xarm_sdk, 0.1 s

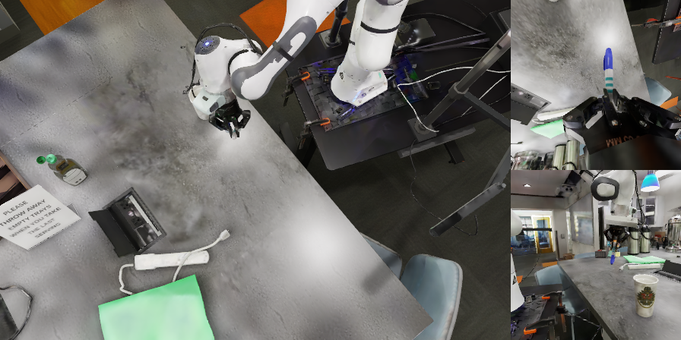R 507 126 247, -5 35 -94, -95 28 16, 16. Camera 620 616 1429, -11 -28 -95, -94 33 1
arm.set_servo_cartesian([507.2, 125.7, 246.9, 170.5, 18.2, -109.8])
arm.set_gripper_position(150)

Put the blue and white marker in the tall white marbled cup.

arm.set_servo_cartesian([520.7, 99.7, 270.0, 170.6, 25.6, -105.4])
arm.set_gripper_position(0)
